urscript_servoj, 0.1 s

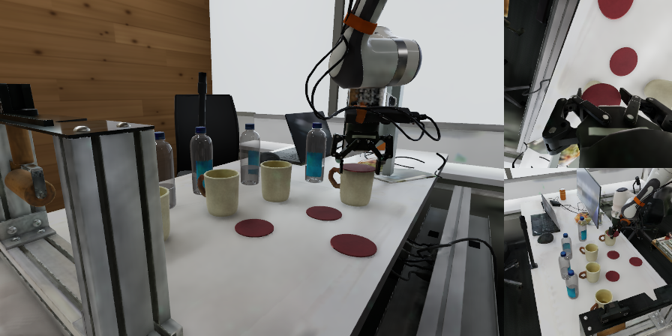R joints -27 16 -13 -134 7 152 17, 393 -341 96, 0 -1 -100, 89 46 0, 88. Camera 169 416 303, 59 -77 -25, -79 -61 0
servoj([-0.4747, 0.2732, -0.2266, -2.3448, 0.1135, 2.6450, 0.2990])
rq_move(1)

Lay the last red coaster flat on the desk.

servoj([-0.4742, 0.2689, -0.2273, -2.3515, 0.1130, 2.6453, 0.2992])
rq_move(0)
